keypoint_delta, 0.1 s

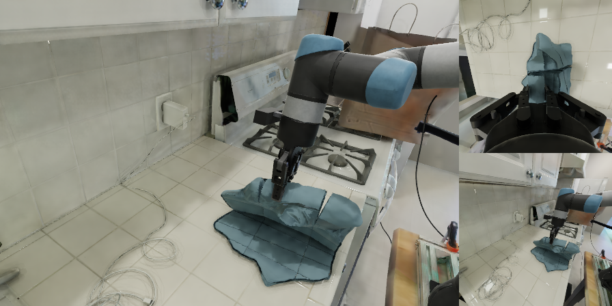R 136 355 471, -11 97 -20, 49 23 84, 29. Camera 515, 4 50 86, 100 -8 0

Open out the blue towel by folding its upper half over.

R546479579491488485462482434
